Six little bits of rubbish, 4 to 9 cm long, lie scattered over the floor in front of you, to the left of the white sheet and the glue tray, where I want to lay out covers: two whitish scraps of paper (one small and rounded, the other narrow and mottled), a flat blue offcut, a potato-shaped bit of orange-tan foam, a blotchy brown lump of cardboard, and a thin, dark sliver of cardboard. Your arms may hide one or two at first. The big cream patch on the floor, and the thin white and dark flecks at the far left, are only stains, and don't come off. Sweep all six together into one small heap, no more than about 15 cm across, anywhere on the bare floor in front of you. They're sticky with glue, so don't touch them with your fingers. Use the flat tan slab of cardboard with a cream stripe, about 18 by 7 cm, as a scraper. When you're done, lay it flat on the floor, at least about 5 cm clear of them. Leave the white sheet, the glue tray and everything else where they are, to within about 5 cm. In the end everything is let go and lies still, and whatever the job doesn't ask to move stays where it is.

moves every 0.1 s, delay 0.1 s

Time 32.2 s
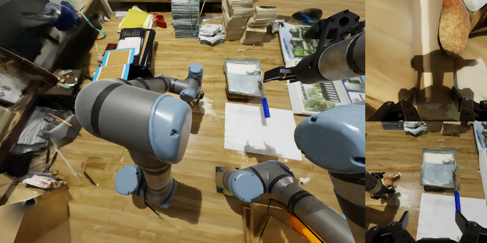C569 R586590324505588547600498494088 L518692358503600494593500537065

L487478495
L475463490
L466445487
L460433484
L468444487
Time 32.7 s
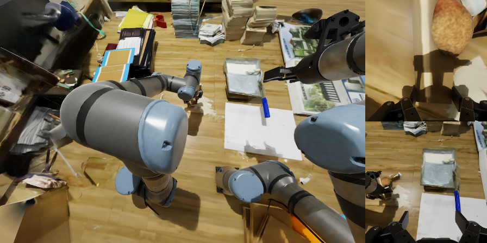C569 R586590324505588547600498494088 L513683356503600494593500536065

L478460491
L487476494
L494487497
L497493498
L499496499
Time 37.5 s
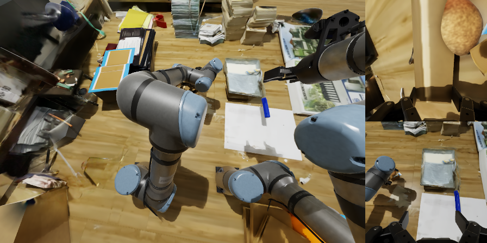C569 R586590324505588547600498494088 L500683382442580512574559466065

L497497502504501510490
L495499503502501506490
L494500503502500504490
L495500502
L495500502
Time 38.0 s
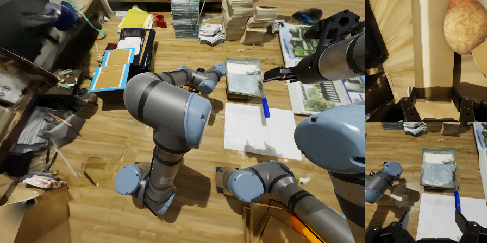C569 R586590324505588547600498494088 L498682383435574515568566468065

L495501502
L495501502
L495500502
L495500501
L495500501
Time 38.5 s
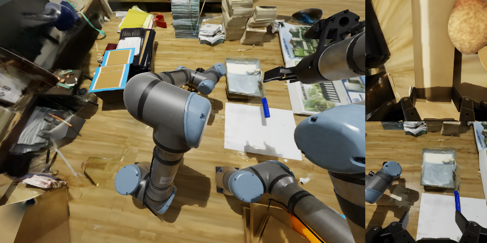C569 R586590324505588547600498494088 L497682383435574516568567468065

L496499501
L496499502
L496498502
L496499502
L496499502
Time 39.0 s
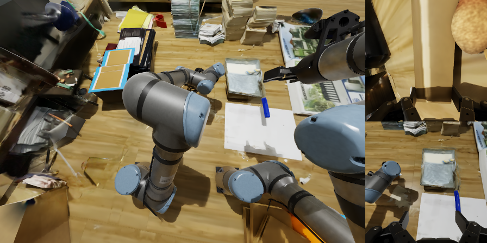C569 R586590324505588547600498494088 L496682384434574515568567468065

L496499501
L496499501
L496498501
L497498501
L498498501
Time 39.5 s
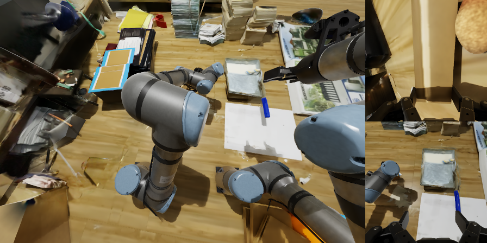C569 R586590324505588547600498494088 L495681384434574515568567468065

L498499501
hold
hold
hold
hold
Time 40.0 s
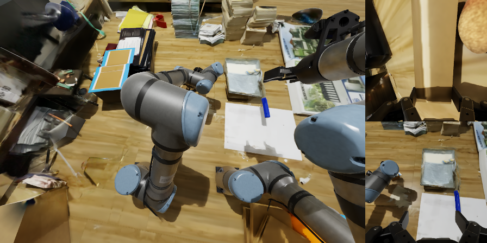C569 R586590324505588547600498494088 L494681384435574516568567468065

hold
L499492496502493497490
L498484492503486494490
L496480487505478491490
L495479485507474489490
L493484483508471488490
L493489481508470487490
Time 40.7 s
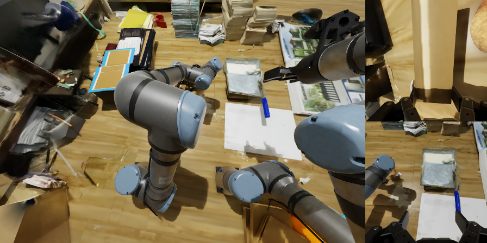C569 R586590324505588547600498494088 L493677381438578508577562484065

L492493480508469487490
L492497479508469487490
L491501478508469487490
L491504478508469487490
L494504483506476490490
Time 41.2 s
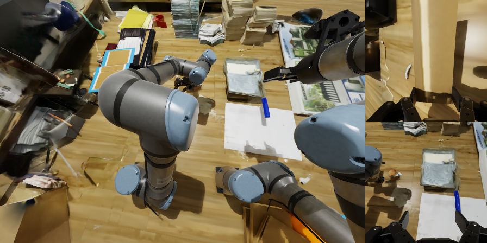C569 R586590324505588547600498494088 L490675375449586497585551516065

L494505483506476490490
L494506483506476490490
L495505486504481492490
L494506484505479491490
L494507483505478491490
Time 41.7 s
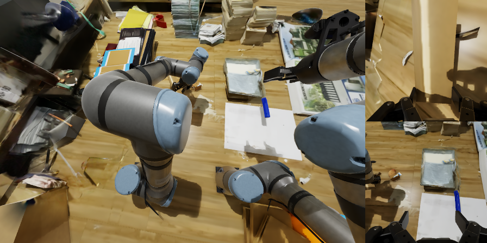C569 R586590324505588547600498494088 L488677370459591491583541539065

L495506486505481492490
L494507484505479492490
L493507483506478491490
L494507486505481492490
L494507484505479491490
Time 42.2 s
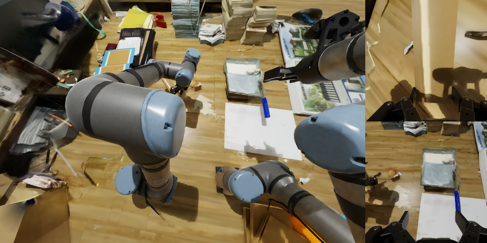C569 R586590324505588547600498494088 L486679365470595488575531558065

L494508483506478491490
L495507485505481492490
L494507484505480491490
L494507484505480491490
L494506485505481492490
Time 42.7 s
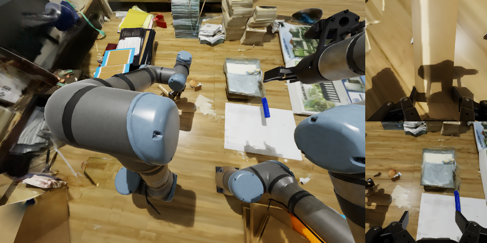C569 R586590324505588547600498494088 L484681361481598489564521574065

L494506485505481492490
L494506486505482493490
L495506487504482493490
L495506488504484493490
L496505489503485494490
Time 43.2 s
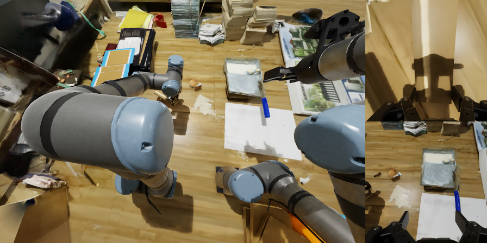C569 R586590324505588547600498494088 L482683357491599491550513586065

L496505490503487494490
L497504491503488495490
L497504491503489495490
L497503492503490496490
L497503493502491496490
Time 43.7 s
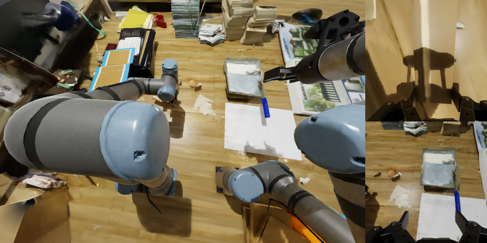C569 R586590324505588547600498494088 L481684354497600493539507592065

L498503494502492497490
L498503495502493497490
L499502495501494497490
L499502495501494497490
L499502495501495498490
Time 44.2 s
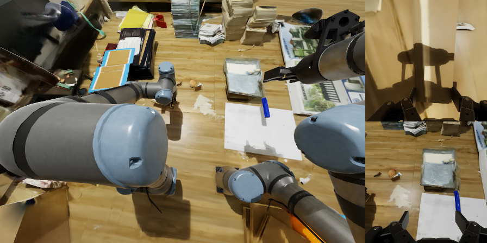C569 R586590324505588547600498494088 L480685352501600495532504595065

L499502496501495498490
L499502496501495498490
L499502496501495498490
L499502496501495498490
L499502496501496498490
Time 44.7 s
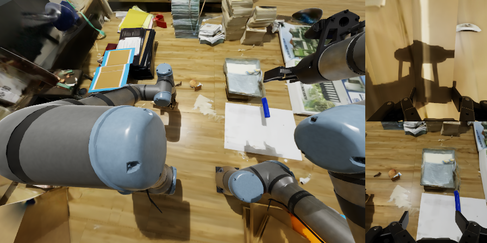C569 R586590324505588547600498494088 L480685351503600497527502596065

L499502497501496498490
L499501497501496498490
L499501497501495498490
L499501497501495498490
L499501497501496498490
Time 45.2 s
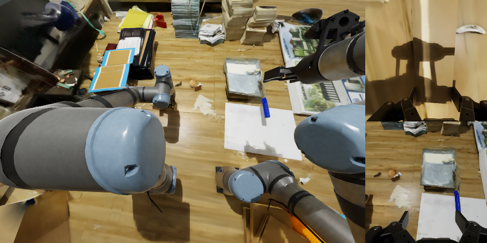C569 R586590324505588547600498494088 L479685350505600498523501597065

L499501498501497499490
L500501498
hold
hold
hold
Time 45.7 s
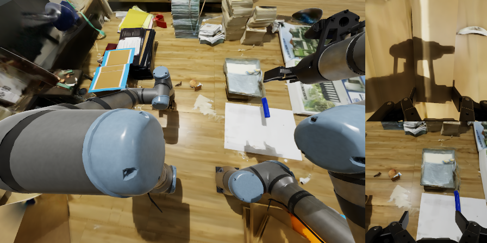C569 R586590324505588547600498494088 L479686349506600499521500598065

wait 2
L496505500
L492509501
L489514501
L489514501
L492514500
L494513500
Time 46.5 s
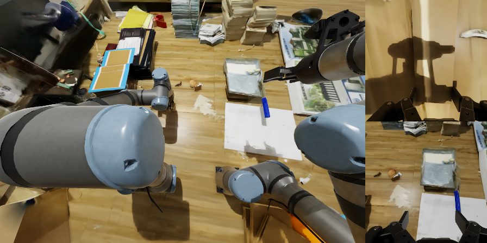C569 R586590324505588547600498494088 L477688350506600499520499598065

L497512500499501500490
L498511501499502500490
L498509503499504500490
L498507505500506500490
L498504511500513500490
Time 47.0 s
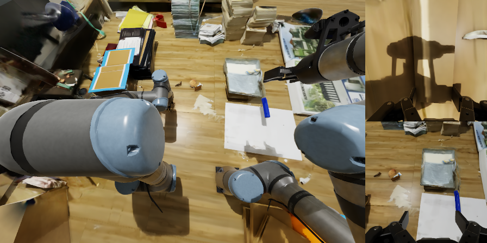C569 R586590324505588547600498494088 L476692350506600498522500598065

L499502516500519500490
L499501521500525500490
L500501523500528500490
L502501524500530500490
L503500524500531500490
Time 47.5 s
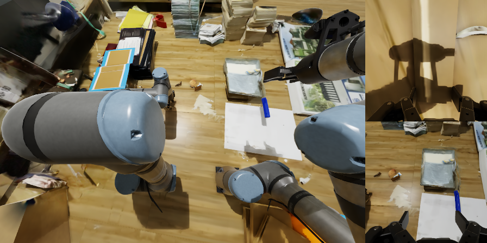C569 R586590324505588547600498494088 L476692355506600498543500590065

L505500524499531500490
L506500524499531500490
L508501523499531500490
L509501523499532500490
L511501522500532500490
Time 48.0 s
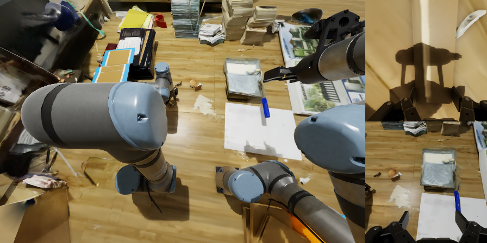C569 R586590324505588547600498494088 L478692362505600495570500572065

L512501522500532500490
L513501521500531500490
L514501520499531500490
L516501518499531500490
L517501517499531500490
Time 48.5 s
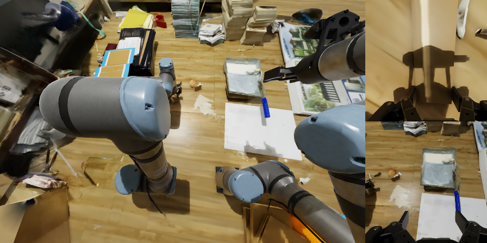C569 R586590324505588547600498494088 L482692368503600494589500546065

L518500516499531500490
L519500515499532500490
L520500514499532500490
L521501513500532500490
L522501511500531500490
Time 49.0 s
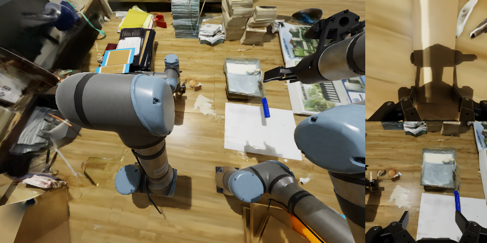C569 R586590324505588547600498494088 L487692373501600493599500515065

L522501510500531500490
L519501507500526500490
L516501506499522500490
L512501504499516500490
L509501503499512500490
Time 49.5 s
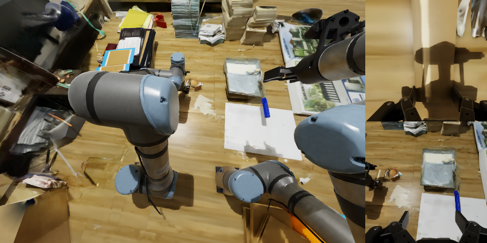C569 R586590324505588547600498494088 L493692375499600493599500487065

L503498502500508500490
L497496502500505500490
L482483504
L468471507
L458455509
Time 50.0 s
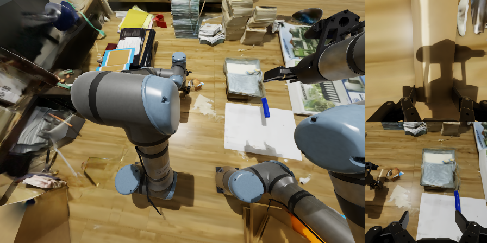C569 R586590324505588547600498494088 L492690376499600492598499481065

L453444510
L463454508
L474466505
L485480503
L492489502
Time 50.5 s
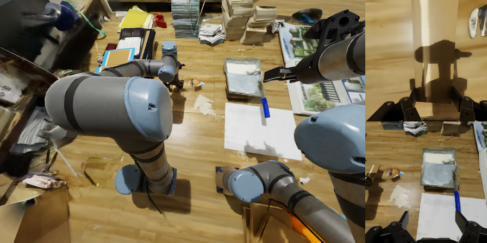C569 R586590324505588547600498494088 L482677378499600492598499480065

L496494502
L498497501
L499498501
hold
hold
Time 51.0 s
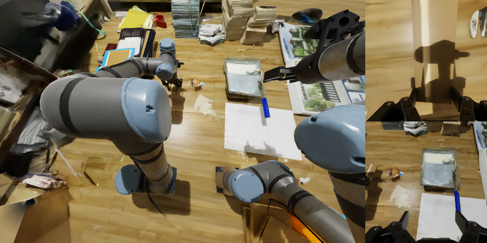C569 R586590324505588547600498494088 L480676378499600493598500480065

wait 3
L498507500
L496512501
L494518502
L492523501
L491524501
L492522501
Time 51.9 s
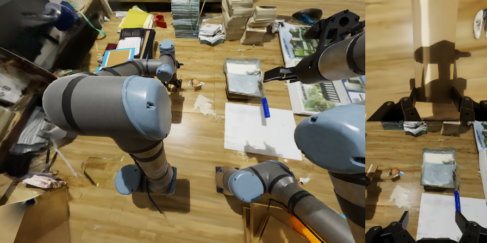C569 R586590324505588547600498494088 L479679379499600493598500480065

L492522501
L492523501
L492524501
L491525501
L491525501
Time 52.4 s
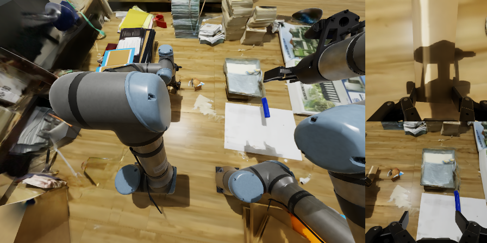C569 R586590324505588547600498494088 L477686380499600493598500480065

L492522500
L494518500
L496515499
L498511499499500500523
L499508499499500500523
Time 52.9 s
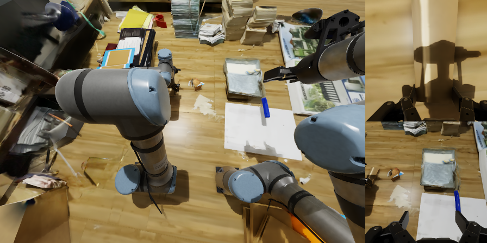C569 R586590324505588547600498494088 L475691380499600493598500480065

L499505499499500500523
L499504499500500500523
L499503499500500500511
L499502499
L500502499
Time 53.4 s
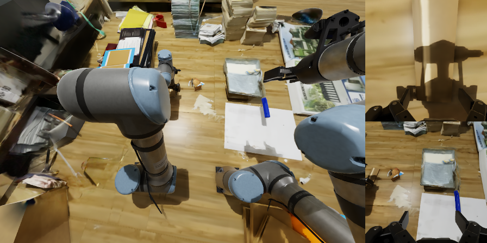C569 R586590324505588547600498494088 L475692380499600493598500480088

hold
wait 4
L500486500
L500472500
L500449500
L500430501
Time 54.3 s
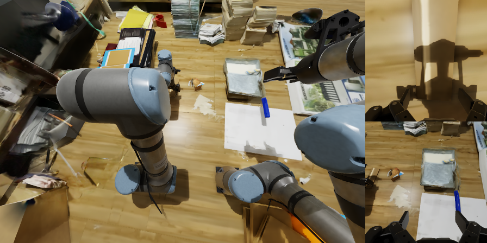C569 R586590324505588547600498494088 L475689380499600492598500480088

L500418501
L500410501
L500429501
L500450500
L500470500
